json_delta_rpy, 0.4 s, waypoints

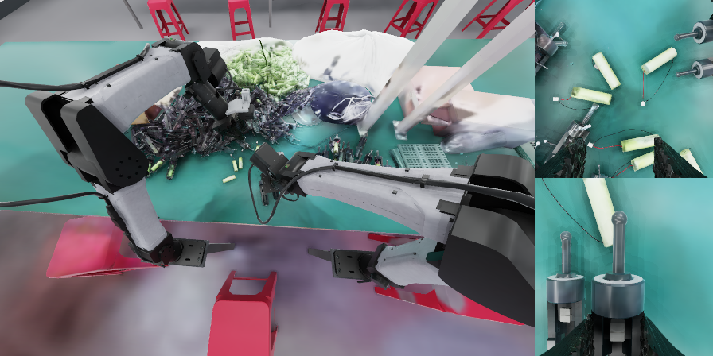R 251 -9 48, 30 17 -94, 24 -97 -10, 26. L 387 110 153, -9 -48 -88, -100 3 8, 41. Camera 48 -14 563, 39 5 -92, 6 -100 -3

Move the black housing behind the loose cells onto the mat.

{"right": {"position": {"x": -3.5, "y": -10.8, "z": -6.0}, "rotation": {"roll": -4.3, "pitch": 1.0, "yaw": -0.1}, "grip": 0.00}, "left": {"position": {"x": 11.0, "y": 12.3, "z": -33.0}, "rotation": {"roll": 16.7, "pitch": -4.7, "yaw": -12.7}, "grip": 0.42}}
